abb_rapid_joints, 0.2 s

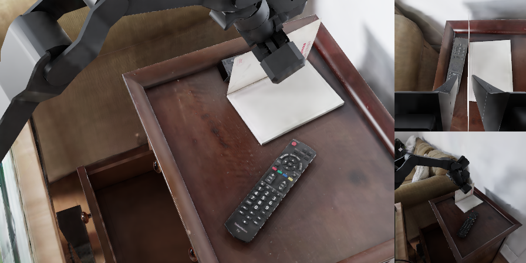R joints 15 136 115 -41 -8 9, 548 172 369, 42 26 -87, 18 -96 -20, 22. Camera 236 -339 1013, 18 50 -85, 94 -34 0
MoveAbsJ [14.9,135.7,115.2,-40.5,-8.3,9.1], vmax, fine, tool0;
g_MoveTo 21.5;

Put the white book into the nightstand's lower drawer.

MoveAbsJ [14.2,139.1,121.1,-46.9,-9.0,7.9], vmax, fine, tool0;
g_MoveTo 13.8;
